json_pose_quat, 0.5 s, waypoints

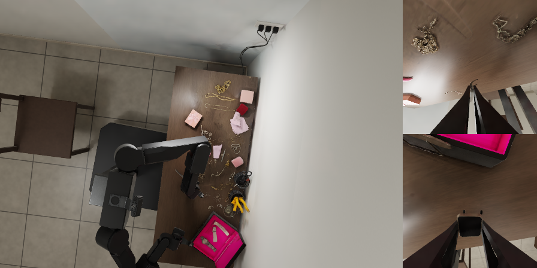R 319 -247 65, 8 -1 -100, -20 -98 -1, 38. L 304 76 61, -29 17 -94, -51 -86 0, 6. Camera 283 426 2003, 3 -3 -100, 98 20 2
{"right": {"position": [0.319, -0.247, 0.065], "rotation": [0.001, -0.994, 0.098, -0.041], "gripper": 0.038}, "left": {"position": [0.304, 0.076, 0.061], "rotation": [0.043, -0.951, 0.258, 0.162], "gripper": 0.006}}

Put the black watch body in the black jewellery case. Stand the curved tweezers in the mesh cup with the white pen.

{"right": {"position": [0.318, -0.250, 0.070], "rotation": [-0.006, -0.995, 0.094, -0.045], "gripper": 0.034}, "left": {"position": [0.302, 0.075, 0.068], "rotation": [0.043, -0.949, 0.265, 0.164], "gripper": 0.001}}
